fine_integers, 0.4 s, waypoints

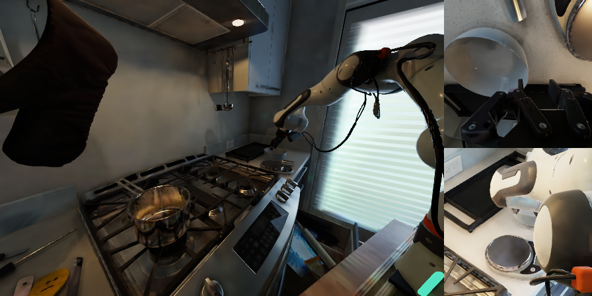R 783 -239 118, 46 2 -89, -26 96 -11, 45. Camera -5 549 426, 87 -41 -29, -43 -90 0
78253,-23895,11766,-3892,26383,-664,4535

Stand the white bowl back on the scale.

79488,-24337,10870,-4014,26302,-667,4476
